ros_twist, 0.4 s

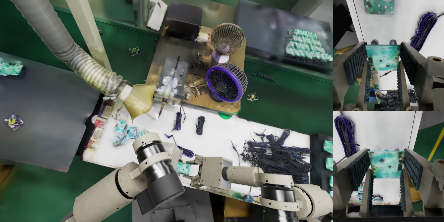R 330 -5 76, 13 36 -93, -94 34 0, 41. L 343 30 77, -13 -35 -93, 94 -35 -1, 41. Camera 325 140 703, 35 -13 -93, -11 -99 10

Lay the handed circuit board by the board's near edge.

right_twist: {linear: {x: 0.000, y: 0.000, z: 0.000}, angular: {x: 0.00, y: 0.00, z: 0.00}}
right_gripper: {position: 0.000}
left_twist: {linear: {x: 0.000, y: 0.000, z: 0.000}, angular: {x: 0.00, y: 0.00, z: 0.00}}
left_gripper: {position: 0.053}
